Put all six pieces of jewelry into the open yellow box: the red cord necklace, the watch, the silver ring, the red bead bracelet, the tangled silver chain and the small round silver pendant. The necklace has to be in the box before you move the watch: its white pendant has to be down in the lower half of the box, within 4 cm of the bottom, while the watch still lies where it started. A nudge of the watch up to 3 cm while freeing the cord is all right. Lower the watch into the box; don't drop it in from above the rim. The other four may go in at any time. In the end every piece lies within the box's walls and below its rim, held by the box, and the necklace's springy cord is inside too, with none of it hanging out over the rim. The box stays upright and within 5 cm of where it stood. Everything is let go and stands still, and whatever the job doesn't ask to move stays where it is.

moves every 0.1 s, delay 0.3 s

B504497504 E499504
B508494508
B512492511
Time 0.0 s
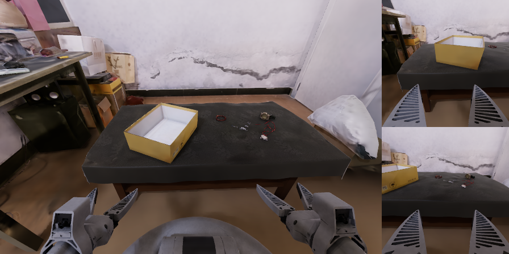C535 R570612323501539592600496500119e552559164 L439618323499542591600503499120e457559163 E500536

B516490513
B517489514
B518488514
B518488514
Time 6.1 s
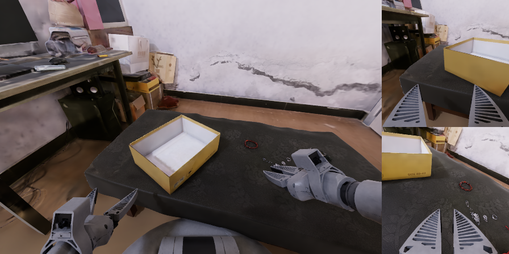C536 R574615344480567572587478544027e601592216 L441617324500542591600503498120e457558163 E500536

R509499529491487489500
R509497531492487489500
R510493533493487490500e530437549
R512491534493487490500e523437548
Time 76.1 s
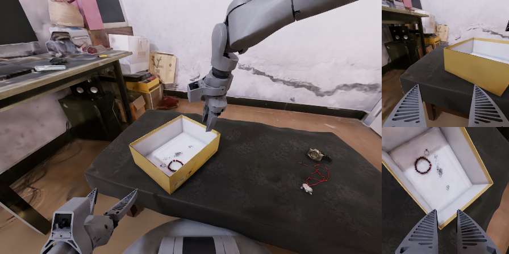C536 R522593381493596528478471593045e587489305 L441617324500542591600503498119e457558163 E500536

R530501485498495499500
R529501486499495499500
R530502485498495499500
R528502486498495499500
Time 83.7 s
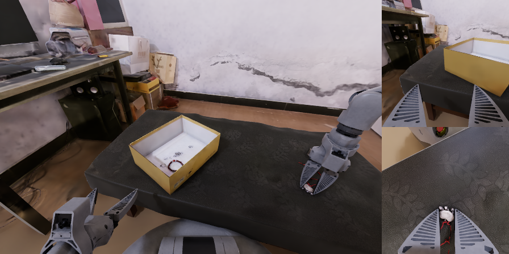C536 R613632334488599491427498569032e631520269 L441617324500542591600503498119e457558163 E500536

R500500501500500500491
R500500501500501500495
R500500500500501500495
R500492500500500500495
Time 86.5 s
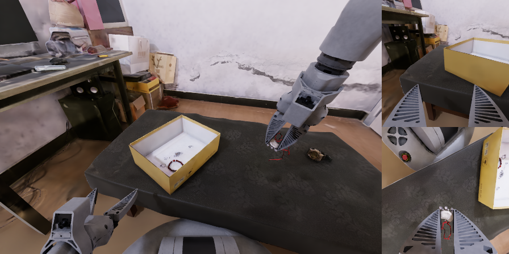C536 R563578340493597523428479566028e627491260 L441617324500542591600503498119e457558163 E500536

R472484504506500502500
R471486504506500502500e487478503
R469486504506500502500e484476505
R471484505506500501500
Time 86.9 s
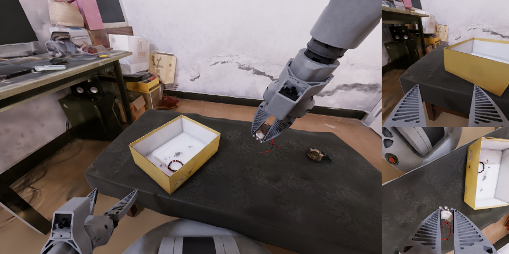C536 R551571342490594532428471563028e624484262 L441617324500542591600503498119e457558163 E500536

R470486504504500501500
R468490504503500501500
R470492504503500502500
R470493504503500502500e485492516
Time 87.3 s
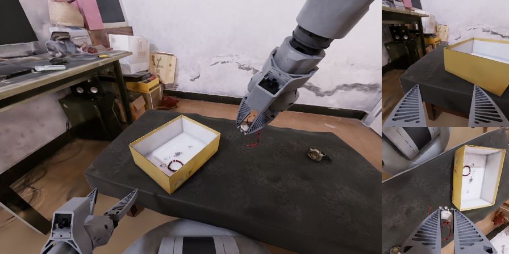C536 R538565343486591539429464561028e618477264 L441617324500542591600503498119e457558163 E500536

R467493505502500502500e482492519
R469496504501500502500
R468497505501500502500
R465497504501500502500
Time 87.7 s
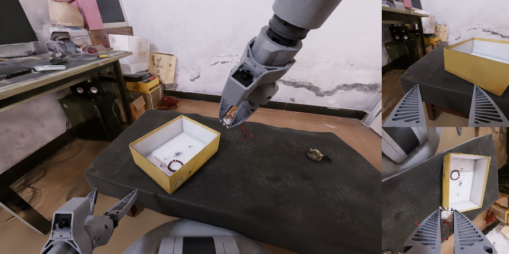C536 R524560344483589542430459559028e611471269 L441617324500542591600503498119e457558163 E500536

R467498504500499502500
R467499505499499502500e480500523
R465499505499500502500e478503525
R467502503498500502500
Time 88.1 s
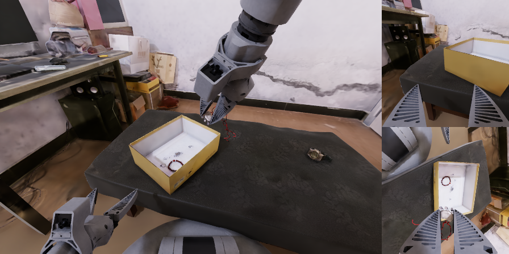C536 R511559346480588543431456558028e602468277 L441617324500542591600503498119e457558163 E500536

R466503503498500503500
R464501504499499503500
R466501504
R466507504498499501500
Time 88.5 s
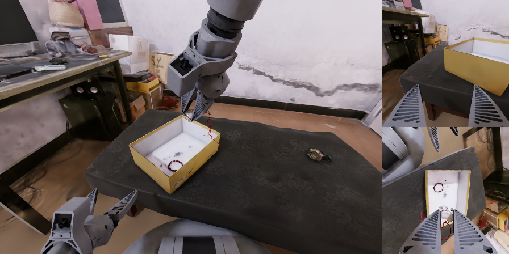C536 R497558347476588542433454558028e593468284 L441617324500542591600503498119e457558163 E500536

R466513504497500501500e473513526
R469515502497500501500e476515525
R478525502496500500500
R482531503495499498500
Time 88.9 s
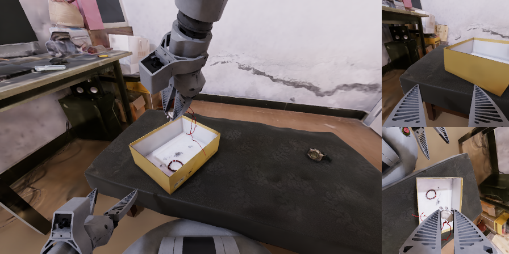C536 R483559349474588540433454558028e583469291 L441617324500542591600503498119e457558163 E500536

R487527502496499498500
R493530500496499497500
R496534500495500497500
R497527500497500497500
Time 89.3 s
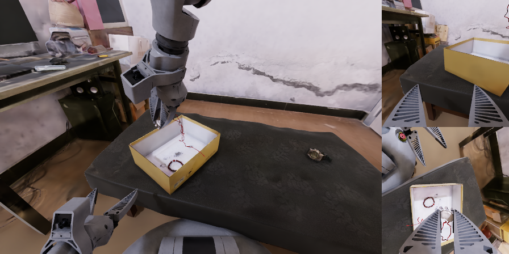C536 R476569350475591534433458561028e575475299 L441617324500542591600503498119e457558163 E500536

R499528500497499497500e491519514
R500533501496499497500e491524517
R499527499496500498500
R499527500496500497500
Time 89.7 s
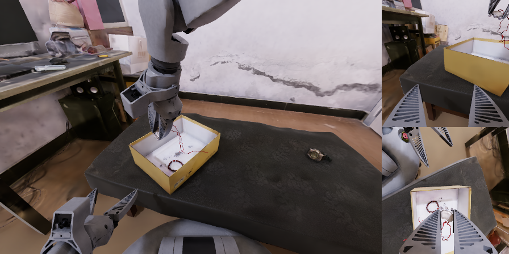C536 R475580350479593530431464563028e570480304 L441617324500542591600503498119e457558163 E500536

R500533501496500496500
R499527499497500497500
R499528498496499497500
R499533500495499497500e489527512
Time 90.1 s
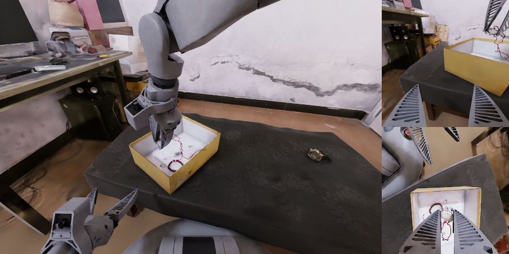C536 R475592350483596524430471565028e566487309 L441617324500542591600503498119e457558163 E500536

R499527500496499498500e492523510
R498528498496500497500
R499533500496500496500
R499527499497499497500
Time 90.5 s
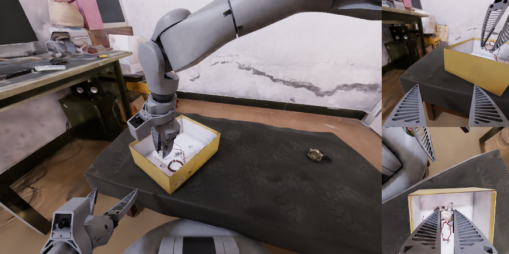C536 R475602350486597518429477566028e562494312 L441617324500542591600503498119e457558163 E500536

R499526498497499498500e492524507
R499527499496500498500e492526507
R498528498496500498500
R498517499
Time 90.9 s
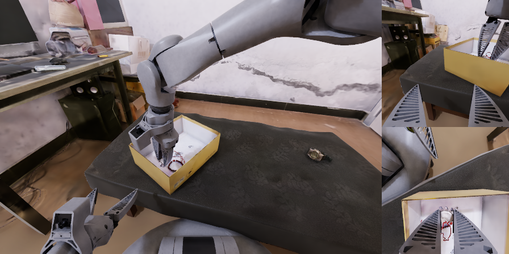C536 R476613350491599514428483567028e558502315 L441617324500542591600503498119e457558163 E500536

R499513498498499499500
R499513500498499498500
R499514501
R499512500499500499500
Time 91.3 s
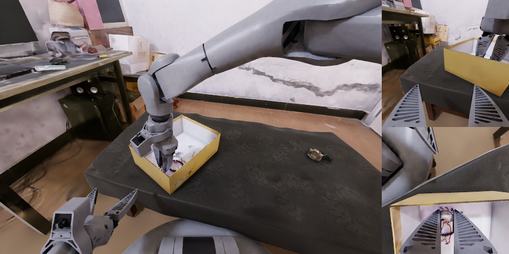C536 R475620349492599510428488568028e555508316 L441617324500542591600503498119e457558163 E500536

R500510500
R499508500499499499500
R499508500
R499507500
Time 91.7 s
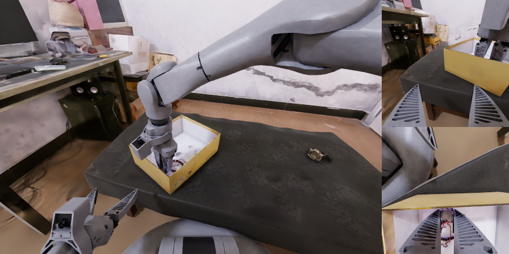C536 R475625349494600508428490568028e553512317 L441617324500542591600503498119e457558163 E500536

R500507500499500499500
R500507501
R500505501500499500518
R500502501500499500518
